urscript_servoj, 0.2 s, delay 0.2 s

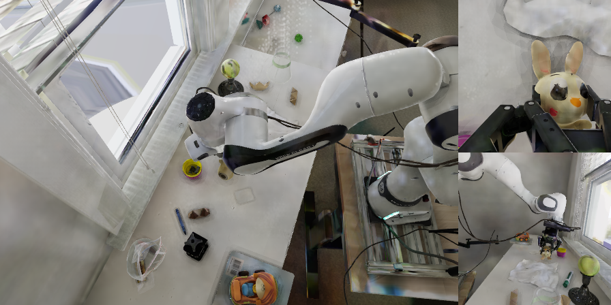R joints 14 13 -14 -110 -5 111 -72, 551 -24 36, -20 -12 -97, -95 28 16, 48. Camera 533 399 915, 3 -45 -89, -100 -7 0
servoj([0.2432, 0.2190, -0.2498, -1.9132, -0.0812, 1.9390, -1.2613])
rq_move(116)

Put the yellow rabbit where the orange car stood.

servoj([0.2369, 0.2651, -0.2392, -1.8928, -0.0277, 1.9597, -1.2866])
rq_move(228)
